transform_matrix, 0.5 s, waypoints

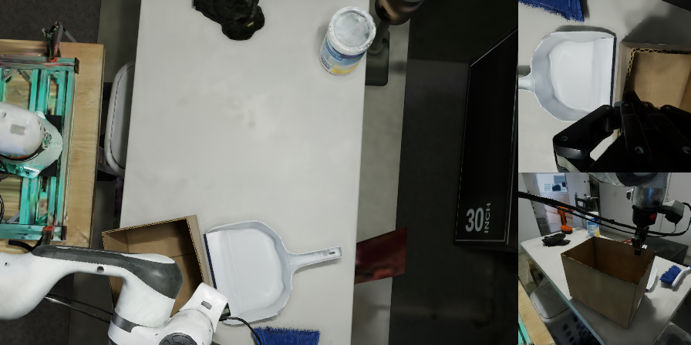R 504 -379 201, 4 8 -100, -96 -29 -6, 6. Camera 602 -199 1563, 0 9 -100, 100 6 1
matrix: 0.293 -0.955 0.042 0.504 -0.954 -0.290 0.079 -0.379 -0.063 -0.063 -0.996 0.201; gripper: 0.006

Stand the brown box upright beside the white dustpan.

matrix: 0.294 -0.955 0.042 0.505 -0.954 -0.290 0.078 -0.390 -0.063 -0.063 -0.996 0.200; gripper: 0.000
